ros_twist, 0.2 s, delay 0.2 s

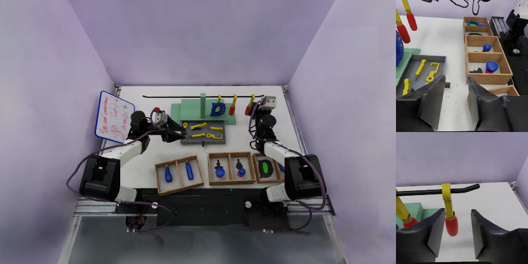R 438 -284 219, 100 -8 5, -8 -100 -3, 38. L 273 80 218, 0 -100 -1, -100 0 5, 34. Camera -165 7 950, 52 1 -86, 0 -100 -1

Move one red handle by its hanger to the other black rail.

right_twist: {linear: {x: -0.002, y: -0.002, z: 0.001}, angular: {x: 0.00, y: 0.02, z: -0.01}}
right_gripper: {position: 0.038}
left_twist: {linear: {x: -0.001, y: 0.002, z: 0.001}, angular: {x: 0.00, y: 0.00, z: 0.00}}
left_gripper: {position: 0.034}
